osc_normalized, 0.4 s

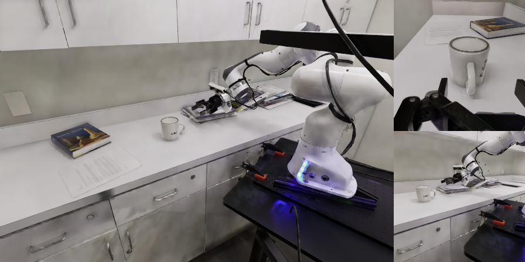R 619 -83 119, 34 91 -23, 94 -35 -1, 87. Camera -49 747 555, 55 -69 -47, -78 -62 0

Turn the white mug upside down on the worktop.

done
